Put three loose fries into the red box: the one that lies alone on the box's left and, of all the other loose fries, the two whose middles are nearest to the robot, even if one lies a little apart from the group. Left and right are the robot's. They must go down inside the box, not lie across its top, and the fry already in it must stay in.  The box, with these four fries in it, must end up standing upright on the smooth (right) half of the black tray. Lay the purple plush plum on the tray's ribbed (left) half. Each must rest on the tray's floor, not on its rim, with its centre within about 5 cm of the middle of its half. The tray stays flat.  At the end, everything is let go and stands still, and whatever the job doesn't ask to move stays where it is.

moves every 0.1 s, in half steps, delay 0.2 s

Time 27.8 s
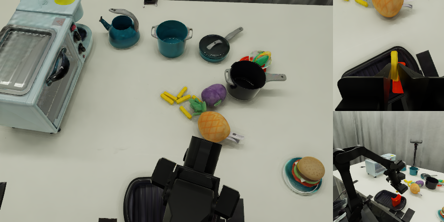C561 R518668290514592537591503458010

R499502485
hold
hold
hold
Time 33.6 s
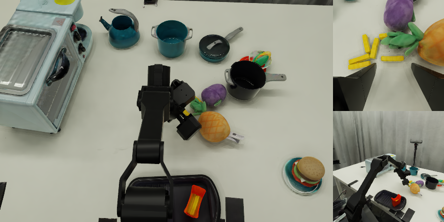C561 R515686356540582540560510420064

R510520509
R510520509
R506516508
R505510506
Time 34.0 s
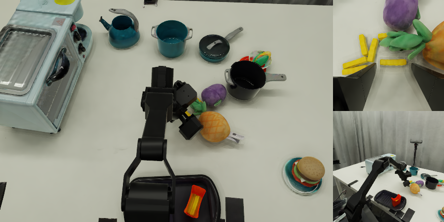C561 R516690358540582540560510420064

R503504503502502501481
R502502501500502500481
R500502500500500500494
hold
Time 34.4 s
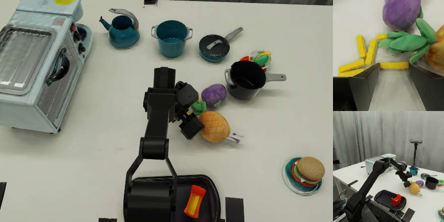C561 R517691358540582540560510420051

hold
hold
R490482491
R480462483
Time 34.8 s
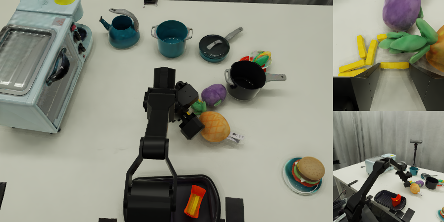C561 R517691359540582541560510420049

R483430461499512510500
R495410442498524520500
R504416420496528526500
R504428409494528525500
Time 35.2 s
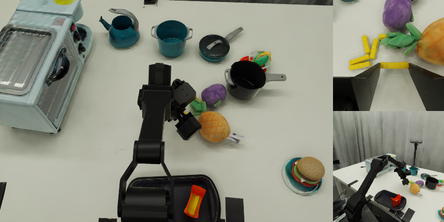C561 R515682353539584538555511417049

R501460444497518516500
R498488480498506506500
hold
hold
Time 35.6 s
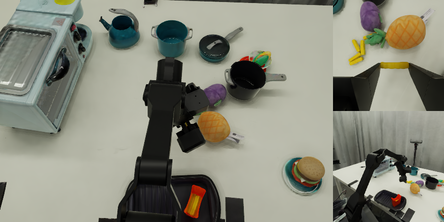C561 R516670340533590529539515409049

hold
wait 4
R506500487499506504500
R521500448498520514500
R534500398493538527500
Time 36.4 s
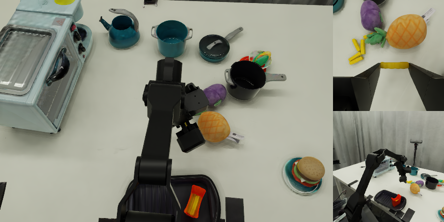C561 R516670340532590529539515409049

R536500354490556539500
R523502329488566544500
R506502322486570546500
R490504339487566542500
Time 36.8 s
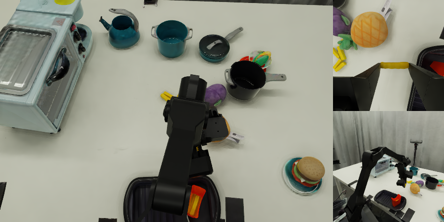C561 R523670317520597516508514401049

R480502372489556534500
R483502421493536521500
R491500468496516507500
R497498495
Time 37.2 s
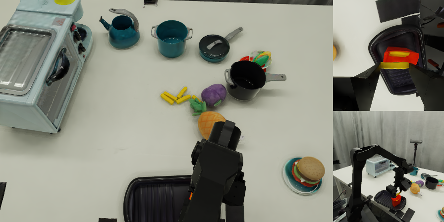C561 R522671288498600503464502407049

hold
hold
hold
hold
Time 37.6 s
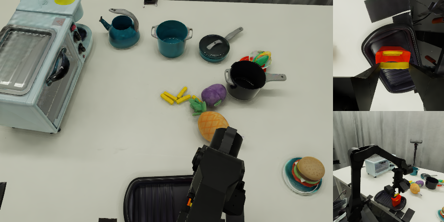C561 R522671286496600502461501408049

R502508501
R502518501
R502522501
R500522500
R500522500
R500522500
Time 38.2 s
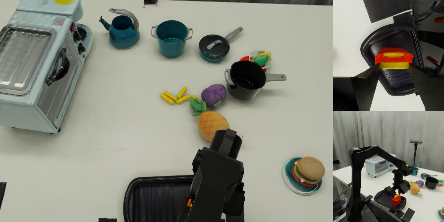C561 R522674286496600503460501408049

R500516500
R500510500
R500506500502500501506
R499502497502500501506
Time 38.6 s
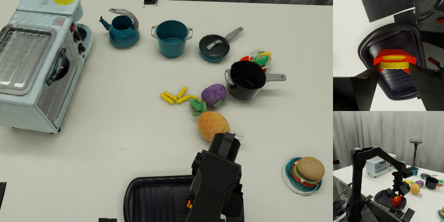C561 R522677286496600503460501408049

hold
hold
hold
hold
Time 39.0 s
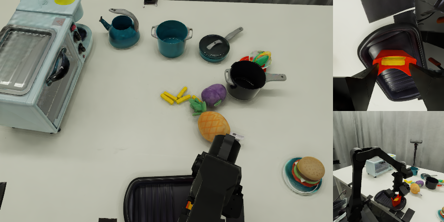C561 R522678286497600503460502408055

R500480500
R500460500
R503422516504486493531
R507400530508474488531
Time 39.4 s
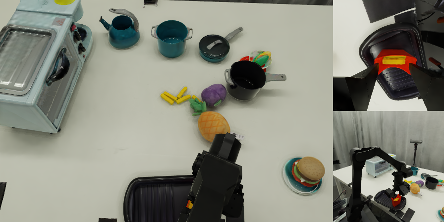C561 R522675286497600504460502408055

R512398556511466485517
R518410571511466485500
R510450547506480489500
R504486514501494496500
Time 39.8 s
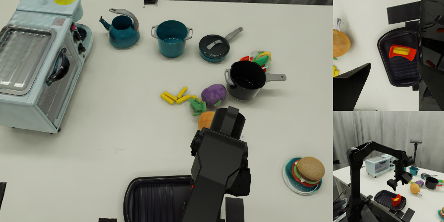C561 R523657294503600509477510403086

R501504498
hold
hold
hold
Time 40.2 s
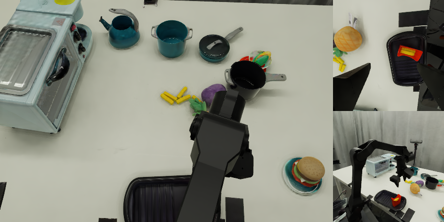C561 R524653298505599511483512402086

R503502505501498498500
R508506521504490495500
R518508543507480492500
R525510567509470484500
R530516585511462478500
R533520601512454475500
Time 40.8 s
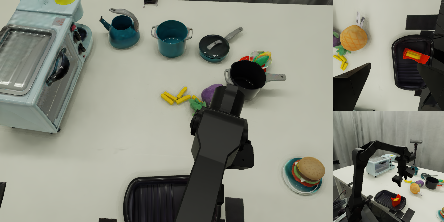C561 R526654304508599515493516401086

R536522612513450471500
R536526618512448468500
R531530621510448463500
R529528620510448461500
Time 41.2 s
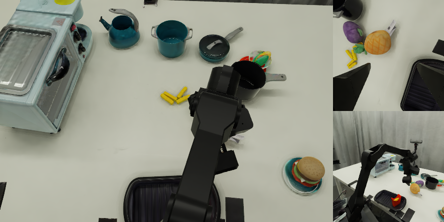C561 R532658325519594528528522406086

R526532617508450461500
R519530611506454460500
R514530601506458462500
R510526589505464464500
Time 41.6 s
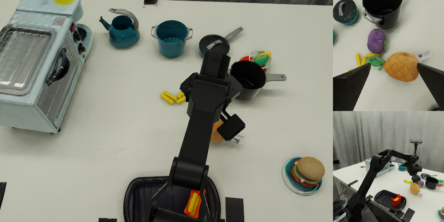C561 R536665349529586543564516425086

R508526574504470468500
R504520560503476471500
R501514542502482480500
R500508525502490488500
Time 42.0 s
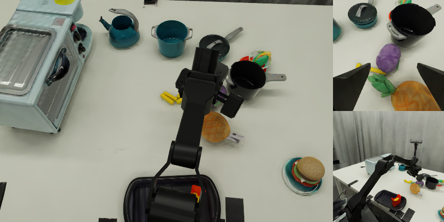C561 R537672365537576553582500443086

R501504509499496496500
hold
hold
hold
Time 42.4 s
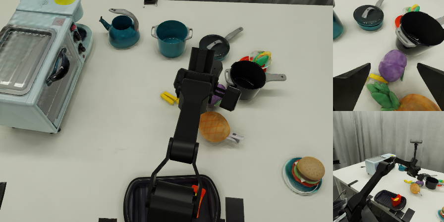C561 R537674369538573556586495449086

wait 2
R505508506
R508522509
R510524509
R511522512
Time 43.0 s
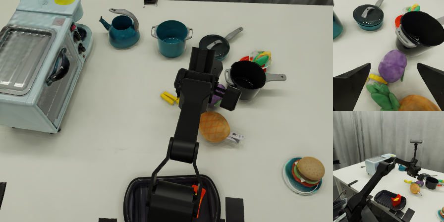C561 R537675370538573556586494449086

R509524511
R510524509
R510524509
R509524511
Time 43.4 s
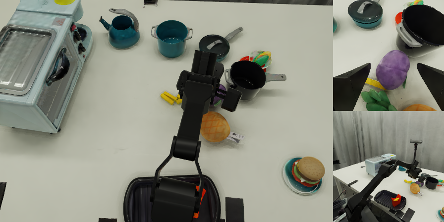C561 R539681372538573556586494449086

R509524511
R509524511
R508520507
R505510506
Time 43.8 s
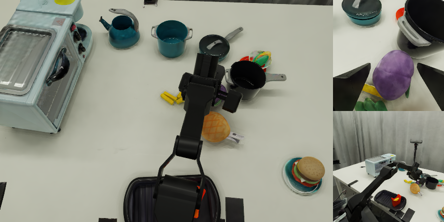C561 R541686374538573556586494449086

R502506501502500501495
R502500501503500499495
R500498500500500500492
R500500500500500500495
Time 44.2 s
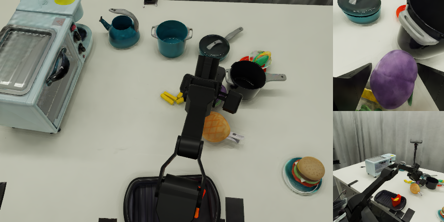C561 R542688375538573557586495449081

R500498500500500500492
R500500500500500500492
R499496502500500500492
R500498500500500500492
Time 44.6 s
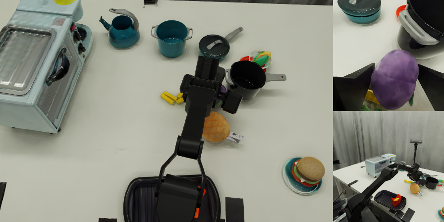C561 R542687375538573557586494449068

R500502500500500500495
R500502500500500500492
R500500500500500500495
R500500500500500500495
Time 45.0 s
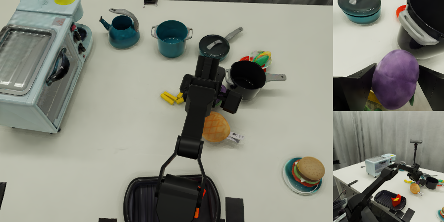C561 R542687375538573557586494449063

R492482491500500500506
R485460483
R480442471
R478434464
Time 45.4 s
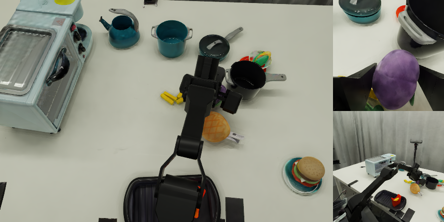C561 R541685373538573556586494449062

R473444452
R471452447
R479474466
R495490490
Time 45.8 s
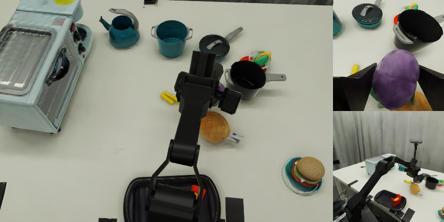C561 R536673366538573557586494449062

hold
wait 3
R497500495
R483498488497502503500
R465492476498502506500
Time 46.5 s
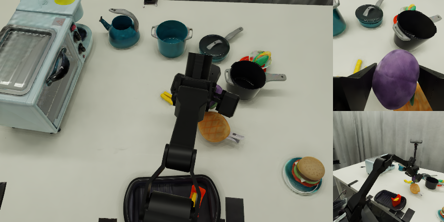C561 R534671363538573557586494449062

R447490462497502510500
R435492448496504511500
R425492432496506511500
R418496420496506511500
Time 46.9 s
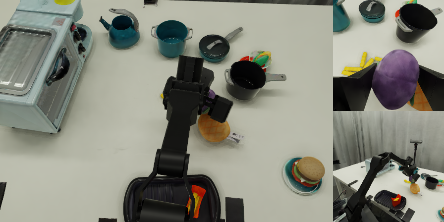C561 R527670357536576555585497448062

R416498406496506513500
R421502393494508513500
R425508384492508512500
R432514378492508512500
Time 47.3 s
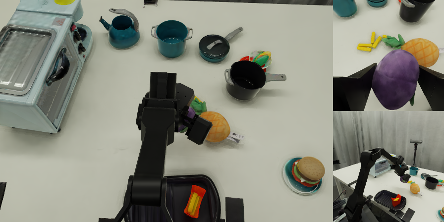C561 R511668340532580551583502444062

R443520375494508511500
R453522376493508508500
R462524381494508506500
R471526392494508506500
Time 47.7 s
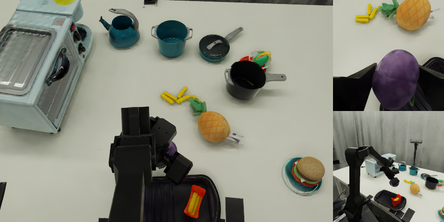C561 R498671315529585545579505439062

R480528405496506505500
R487524422497506503500
R491518443
R496510467497502501500
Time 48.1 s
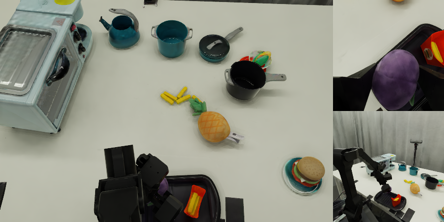C561 R493676293528588540576505435062

R498504487
hold
hold
hold
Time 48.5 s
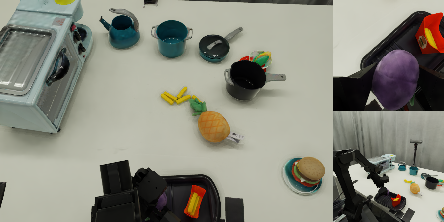C561 R492677288528588538575505434062

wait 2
R500508500
R500518500
R500524500
R502526501
R503526499
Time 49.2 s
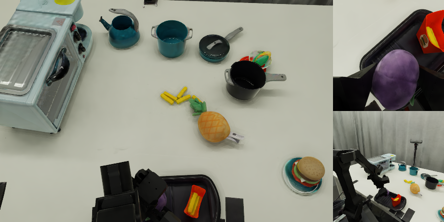C561 R492680288528588539575506434062

R500526500
R501526498
R500526500
R501518498
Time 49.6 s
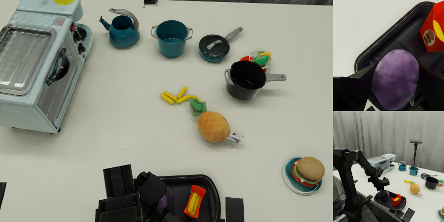C561 R492684288528588539575506434062

R501512498
R501506498500500500524
R500504500500500500524
R501502498500502500514
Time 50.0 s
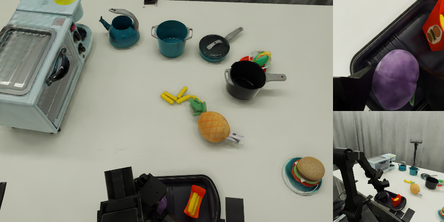C561 R492687288528588539575506434067

hold
hold
hold
hold
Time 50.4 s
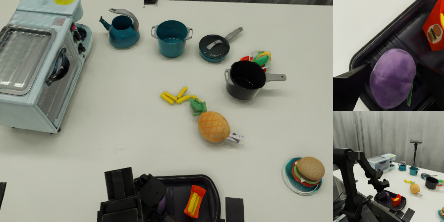C561 R492688288528588539575506434086

R494460492
R488420486
R488400484498498506500
R490402486496496511500
R495420494497496510500
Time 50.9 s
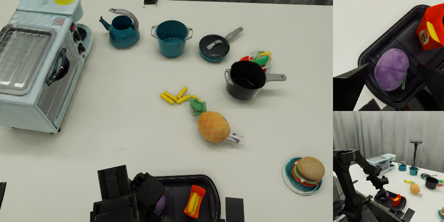C561 R491675286527588539574506433086

R499442496
R500470500
R500490500
hold
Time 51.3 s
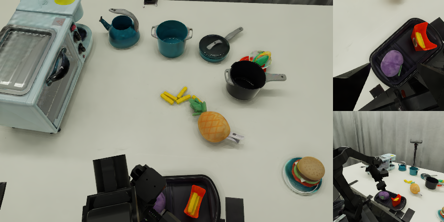C561 R490663285523590538575508435086

hold
hold
hold
hold
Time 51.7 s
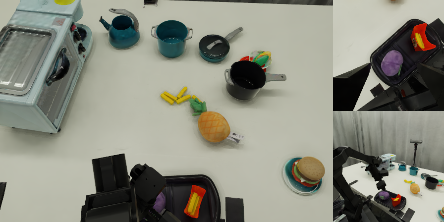C561 R490663286522590538575509435086

hold
hold
hold
hold
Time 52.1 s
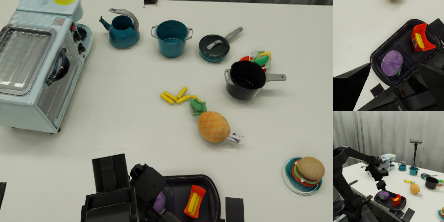C561 R490663286522590538575509435086

hold
hold
hold
hold
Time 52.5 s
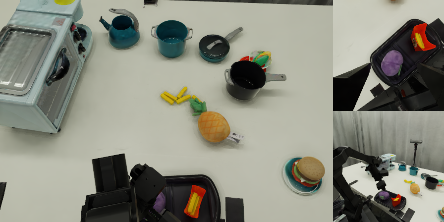C561 R490663286522590538575509435086

done
